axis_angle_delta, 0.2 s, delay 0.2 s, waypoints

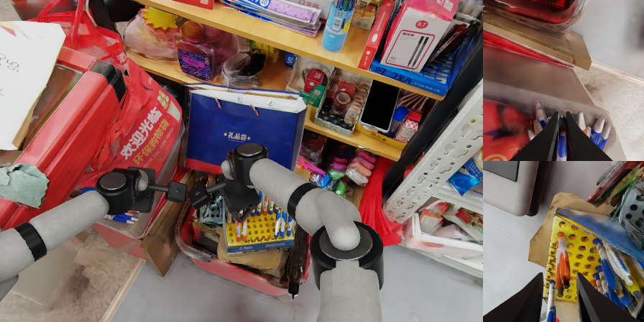R 458 -90 74, -31 -2 -95, 90 32 -30, 29. L 495 139 46, 5 2 -100, -100 8 -5, 6. Camera 101 -82 970, 49 -1 -87, 1 -100 2

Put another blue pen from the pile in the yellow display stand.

right position: 0.0 0.0 5.0; rotation: 0.26 0.35 -0.90 7.0; gripper: 3.0
left position: -1.0 -1.0 4.0; rotation: 0.18 -0.44 -0.88 5.2; gripper: 0.1
